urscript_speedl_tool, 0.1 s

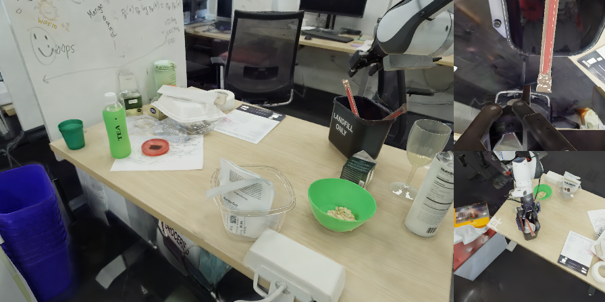R 427 275 905, -13 80 59, -98 0 -21, 66. Camera 533, 1 54 84, 100 -2 0

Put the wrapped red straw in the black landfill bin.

speedl(in_tool([-0.001, 0.003, -0.003, 0.00, 0.00, 0.00]), a=5)
rq_move(0)
